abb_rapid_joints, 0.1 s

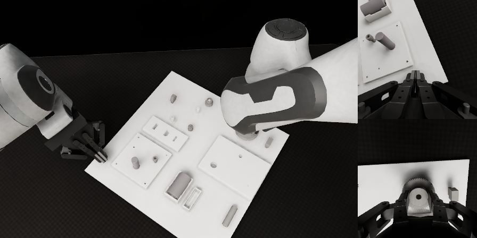R joints -3 27 10 -124 -9 150 6, 555 -184 47, -1 0 -100, -62 -79 1, 31. L joints 11 30 -8 -123 -30 128 130, 481 194 30, -28 -47 -84, -58 78 -24, 1. Camera 156 5 771, 50 -1 -87, -2 -100 0
T_ROB_R: MoveAbsJ [-3.2,26.9,9.7,-124.1,-8.6,149.5,6.1], vmax, fine, tool0;
T_ROB_R: g_MoveTo 30.9;
T_ROB_L: MoveAbsJ [11.3,29.6,-7.7,-122.6,-29.8,128.1,129.6], vmax, fine, tool0;
T_ROB_L: g_MoveTo 1.2;

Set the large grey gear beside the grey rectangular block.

T_ROB_R: MoveAbsJ [-3.1,27.0,9.4,-124.6,-9.0,151.4,5.5], vmax, fine, tool0;
T_ROB_R: g_MoveTo 0.4;
T_ROB_L: MoveAbsJ [11.4,31.2,-7.8,-121.9,-30.0,129.2,130.4], vmax, fine, tool0;
T_ROB_L: g_MoveTo 0.0;
